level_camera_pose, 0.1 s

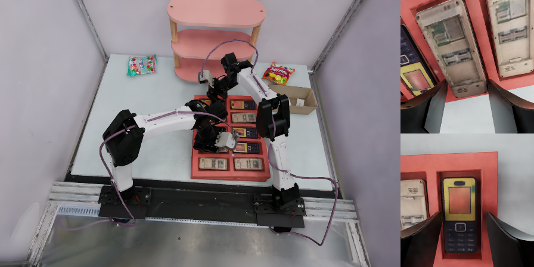R 68 870 644, -66 76 1, 4 2 100, 60. L 36 858 407, 31 95 -7, -31 3 -95, 54. Camera 946, 1 88 47, 100 -2 0
R517718411434576501504502600060 L509714352531595493469503405054

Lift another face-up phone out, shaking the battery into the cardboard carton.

R518726410435576498505507600073 L510716352532595493471503404013
